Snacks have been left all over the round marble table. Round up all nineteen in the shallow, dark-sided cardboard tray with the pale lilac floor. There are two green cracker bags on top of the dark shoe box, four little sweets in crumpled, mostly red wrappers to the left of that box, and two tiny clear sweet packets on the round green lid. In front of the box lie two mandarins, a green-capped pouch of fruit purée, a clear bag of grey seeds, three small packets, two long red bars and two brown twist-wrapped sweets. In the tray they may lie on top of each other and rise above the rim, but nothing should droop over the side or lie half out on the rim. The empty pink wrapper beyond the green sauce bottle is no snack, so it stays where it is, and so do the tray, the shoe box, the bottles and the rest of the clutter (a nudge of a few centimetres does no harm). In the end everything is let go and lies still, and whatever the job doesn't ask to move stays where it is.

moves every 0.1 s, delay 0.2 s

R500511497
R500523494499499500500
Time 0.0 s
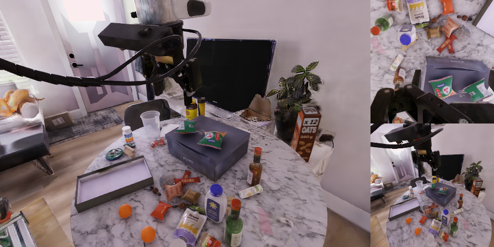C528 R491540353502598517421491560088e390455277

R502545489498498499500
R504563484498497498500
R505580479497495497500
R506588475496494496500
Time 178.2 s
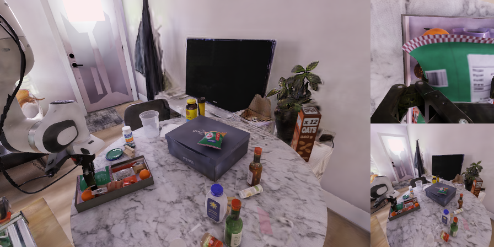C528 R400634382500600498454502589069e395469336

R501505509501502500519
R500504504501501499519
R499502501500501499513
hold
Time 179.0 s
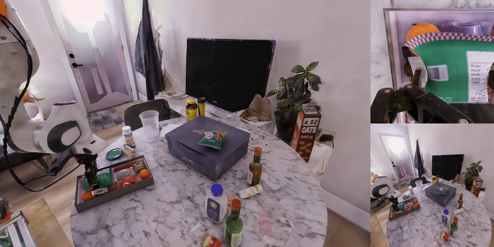C528 R400635385500600500457500590088e395470339

R502497499
R501498499
R500498499
R500498499
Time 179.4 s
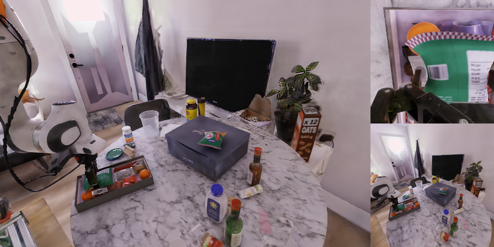C528 R401635385501600500457501590088e395470339

R500498499
R500498499
R500486499
R500474498
R501450497499498501500
R502429495499497501500
R513413497499493501500
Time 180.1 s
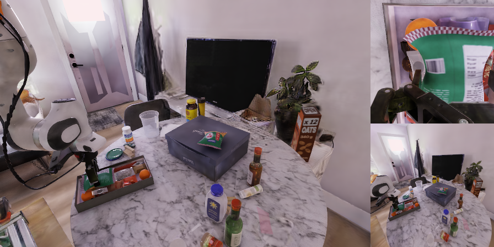C528 R402631387501600500456500590088e395467333

R522405497500491501500
R542414500500489502500
R558427503500486502500
R576453509499483502500
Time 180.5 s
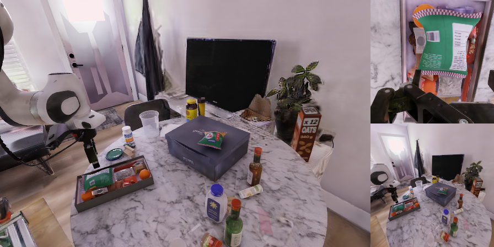C528 R408606390502600500450500587088e398458313

R587474516498481501500
R593492521498480500500
R594502525497479500500
R594508529496478500500
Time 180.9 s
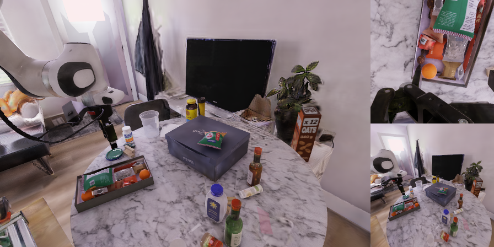C528 R432592392500600503438498578088e402455303

R594511532496478500500
R595512534496478500500
R596513535496478500500
R596513535497478500500
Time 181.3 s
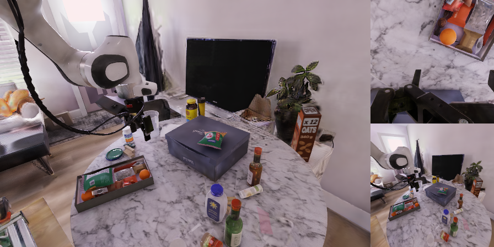C528 R459591398501600503424499565088e406459314

R597514535497479501500
R596515536497480502500
R595516538498480502500
R591518539498482503500
